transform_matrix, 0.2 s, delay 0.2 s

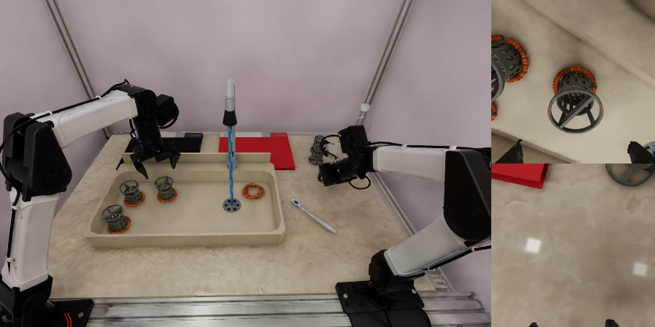R 344 -357 84, 56 11 -82, 20 -98 1, 37. L 354 180 130, 1 0 -100, 51 -86 0, 77. Camera -199 -35 638, 75 -7 -66, -7 -100 2
right matrix: 0.806 0.205 0.556 0.344 0.174 -0.979 0.109 -0.357 0.566 0.008 -0.824 0.084; gripper: 0.037
left matrix: 0.862 0.507 0.006 0.354 0.507 -0.862 -0.001 0.180 0.004 0.004 -1.000 0.130; gripper: 0.077

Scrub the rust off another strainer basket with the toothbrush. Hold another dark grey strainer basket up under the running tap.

right matrix: 0.711 0.466 0.526 0.282 0.375 -0.885 0.277 -0.330 0.595 0.001 -0.804 0.074; gripper: 0.036
left matrix: 0.863 0.505 0.008 0.354 0.505 -0.863 -0.006 0.178 0.004 0.009 -1.000 0.131; gripper: 0.078
